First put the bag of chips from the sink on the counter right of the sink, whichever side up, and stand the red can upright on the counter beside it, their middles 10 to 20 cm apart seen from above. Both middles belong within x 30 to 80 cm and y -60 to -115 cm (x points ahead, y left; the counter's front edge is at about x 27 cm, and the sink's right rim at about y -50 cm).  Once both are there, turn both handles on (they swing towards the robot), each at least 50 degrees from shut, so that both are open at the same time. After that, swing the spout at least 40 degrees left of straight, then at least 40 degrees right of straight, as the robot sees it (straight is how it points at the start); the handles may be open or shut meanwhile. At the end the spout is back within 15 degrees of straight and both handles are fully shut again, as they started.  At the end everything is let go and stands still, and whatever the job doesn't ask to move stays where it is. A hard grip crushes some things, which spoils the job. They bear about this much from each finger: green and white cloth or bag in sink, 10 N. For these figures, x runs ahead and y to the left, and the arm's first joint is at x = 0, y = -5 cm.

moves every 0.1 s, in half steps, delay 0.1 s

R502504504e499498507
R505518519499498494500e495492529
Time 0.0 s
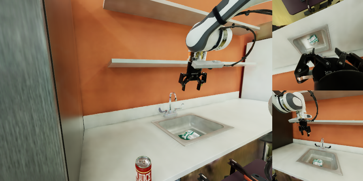C507 R579524414498597523400500491088e607437285

R512538540496498489500e487484561
R519566566495494481500e479478603
R525594591491492475500e470476644
R527620611490490471500e460480683
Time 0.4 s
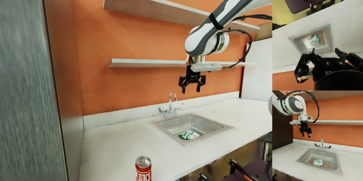C507 R580530417503598522401505489088e606435292

R526646622489488469500e452494712
R525672627488484467500e443512730
R521692621486480466500e438536736
R521708611486476466500e435560734
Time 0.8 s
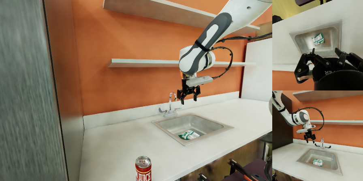C507 R585550430516597518404520481088e600434316

R523714597485474468500e434580721
R521712580485474470500e435596701
R519698563488474473500e440602672
R517674549492476478500e448600643
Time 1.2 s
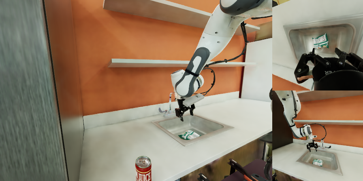C507 R588581440528595512411531466088e592443345

R513640538494480482500e458586607
R511594531497486488500e471564572
R506546531501492493500e481538541
R505514529504496495500
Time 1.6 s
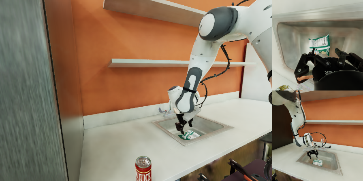C507 R589603442534593510418535455088e587454361

R503494525505498497500
R504490521
R505492517
R504492514
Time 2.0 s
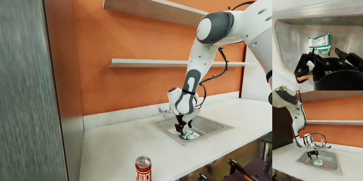C507 R589605443535593511418536455088e586456363

R504494511
R501496508
hold
hold
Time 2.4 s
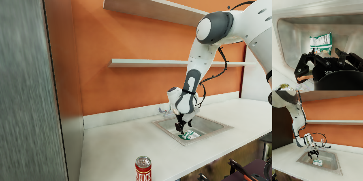C507 R590604445536593512419537455088e585456363

hold
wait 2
R499522502
R498542506500498497500
R498560506501498496500
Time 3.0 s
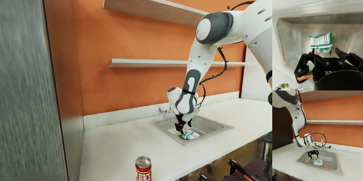C507 R590604445536592513419538455088e585457363

R499572507502500494500
R499566507503500492500
R501556508503500492500
R506538512506500489500
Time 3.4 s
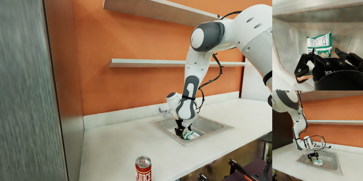C507 R590613445539591513420540455088e582462367

R510524516506500487500
R521512519508502481500
R530504524507504475500
R546498529510510472500
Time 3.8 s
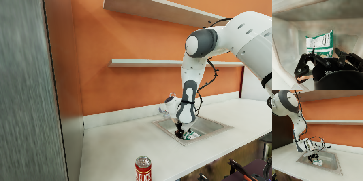C507 R592617447544588516423547456088e577467369

R557494535511514470500
R569490539515514468500
R576490542518514468500
R580490541520512465500
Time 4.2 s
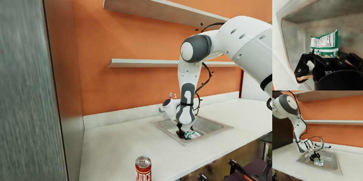C507 R599615451557580519428559464088e572470370

R581492539520510462500
R583492537518506461500
R581494536515504461500
R581496536510502472500
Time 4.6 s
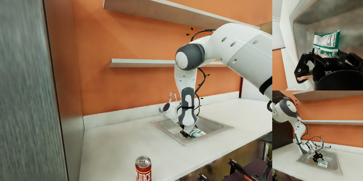C507 R611613457570567524438574473088e567476371

R577500535506502482500
R563502527503502490500
R555502523
R546506519
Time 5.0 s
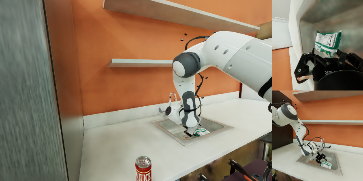C507 R621612462577559527446581477088e565481373

R542510515
R537512511
R528512507
R523514506
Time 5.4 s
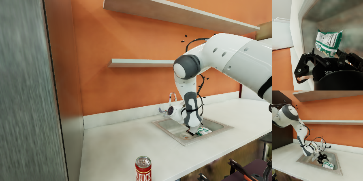C507 R627612464577557527447582478088e566483375

R522514507
R522516507
R527516508
R528516507
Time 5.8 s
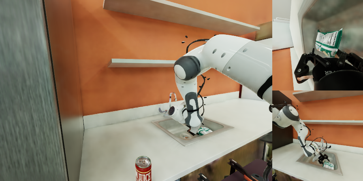C507 R629612465577557527447582478088e567484376

R522514505
R516512502
R512512502
R510510500
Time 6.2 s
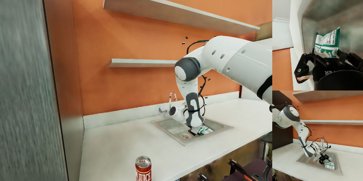C507 R631613466577557527447582478088e568485377

R508510499
R506508499
R501506498
R496504499
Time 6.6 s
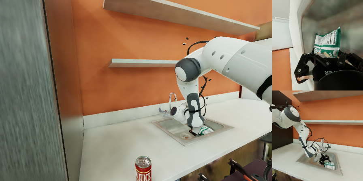C507 R632614466577558526446581477088e569485377

R494502498
R494500498
R497498498
hold
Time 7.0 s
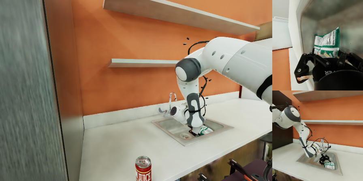C507 R632614466577559526446581477088e569485377

R500496497
R502496497
R502496497
R502496497
R500496497
R500496497
R500496497
R500498497
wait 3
R499502492496506499500
R500508484491510498500
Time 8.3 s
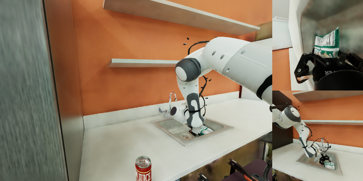C507 R632614466577558526446581477088e569485377

R501512486491508498500
R502516494494504498500
R506516499
R508520503
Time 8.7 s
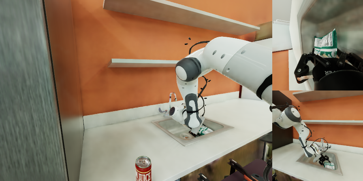C507 R632615464579558521447581476088e570486378

R506522505
R507526508
R513526510
R516526512
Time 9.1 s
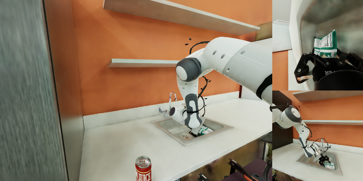C507 R632616463579558520446581476088e570486378

R523524516
R526522518
R522508517
R518496516
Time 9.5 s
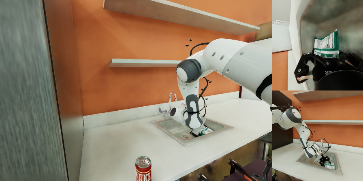C507 R635616464579558520447581476088e571487379

R512484514
R509472515
R512462514
R516454512
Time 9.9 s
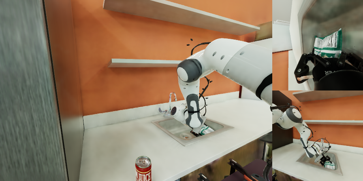C507 R636615466579558520447581476088e572486379

R521450509
R528450504
R524462499
R522476495
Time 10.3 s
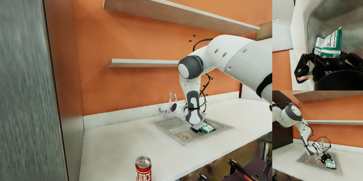C507 R637609468579558521447581476088e573483378

R515488491
R515494491
R513496493
R513496493
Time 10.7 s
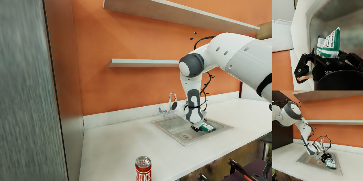C507 R637607468579558520446581476088e574481378

R512496494
R511496496
R508496499
R507496501
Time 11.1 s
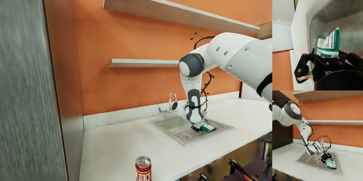C507 R638607467579558520446581476088e574481377

R507496501
R507496501
R507498501
R500504497
R492510494
R488516493500500500489
R481520492500500500489
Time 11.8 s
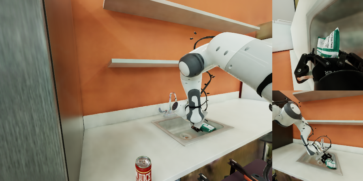C507 R638607467579559520446581475087e574481377

R479520494500500500480
R487520494501502498489
R488516498503502500480
R491516498503502500489
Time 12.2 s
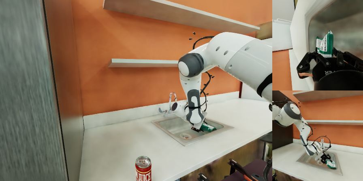C507 R636608466578559520446580474066e573481377

R492514501503502500490
R494514501
R496512502
R496512502
